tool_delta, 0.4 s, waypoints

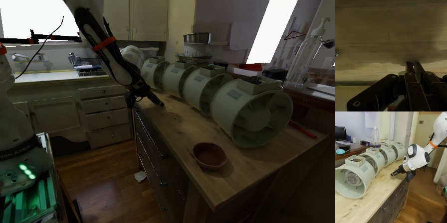R -23 306 690, 68 68 26, -36 0 93, 9. Camera 321, 1 45 89, 100 -3 0

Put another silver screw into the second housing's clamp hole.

R502499499499501499491
